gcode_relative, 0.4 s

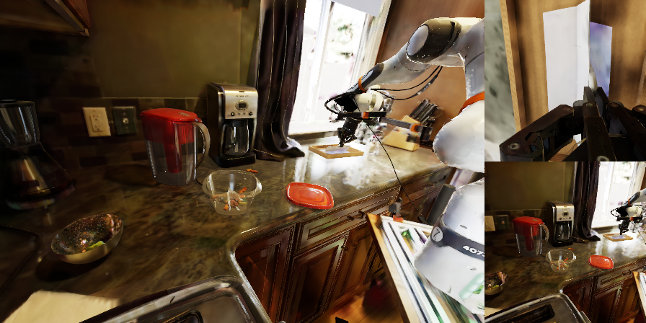R 715 196 58, 19 17 -97, -76 -60 -25, 9. Camera -507 375 363, 88 31 -37, 35 -94 4

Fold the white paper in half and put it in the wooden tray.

G91 G1 X-2.6 Y-2.3 Z-8.6 A0.0 B0.0 C0.0 S0.2
